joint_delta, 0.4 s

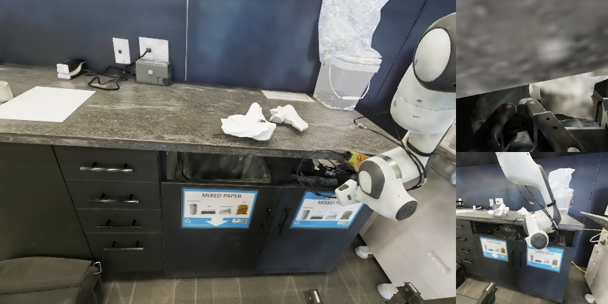R joints -1 56 -18 -110 158 118 35, 698 -155 -132, 94 8 -32, 0 -97 -25, 51. Camera 28 382 368, 82 -15 -55, -10 -99 13

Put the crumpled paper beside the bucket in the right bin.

R501496500495500500501537
